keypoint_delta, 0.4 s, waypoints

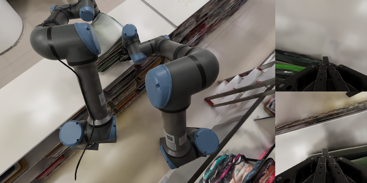R -69 933 577, -9 98 17, -89 0 -47, 0. L -245 932 761, 17 98 -10, 51 0 86, 0. Camera 964, 0 95 31, 100 0 0

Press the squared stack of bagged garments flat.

R496501503497500498505500503 L502500498497500498502500505
